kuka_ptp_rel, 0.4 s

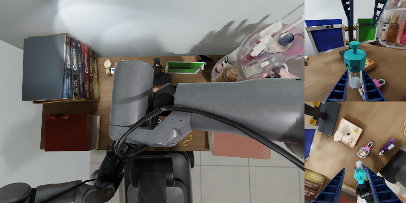R joints -101 -34 91 -95 86 -70 -127, 328 15 188, -1 2 -100, -86 -51 -1, 47. L joints -23 42 -99 -97 -89 69 -38, 285 57 90, 86 -49 -11, -50 -87 1, 26. Camera 319 -39 700, 7 4 -100, -5 -100 -5

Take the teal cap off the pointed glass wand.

R: PTP_REL {A1 -2.65, A2 8.06, A3 0.75, A4 -0.05, A5 0.62, A6 -0.13, A7 -17.54}
R: GRIP(47.9)
L: PTP_REL {A1 0.06, A2 0.01, A3 0.09, A4 0.00, A5 -0.06, A6 -0.07, A7 0.00}
L: GRIP(0.0)
